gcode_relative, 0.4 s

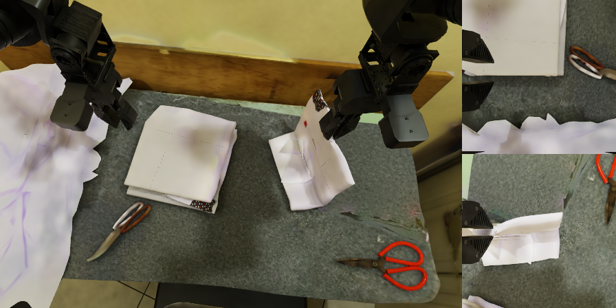R 460 -174 206, -1 2 -100, -21 98 2, 9. L 446 299 178, 0 0 -100, 8 100 0, 26. Camera 157 12 758, 38 4 -92, 11 -99 0

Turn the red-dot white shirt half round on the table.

T1 G91 G1 X1.3 Y-0.6 Z-0.1 A0.0 B-0.3 C-36.3 S0.0
T2 G91 G1 X0.0 Y0.0 Z0.0 A0.0 B0.0 C0.0 S25.9
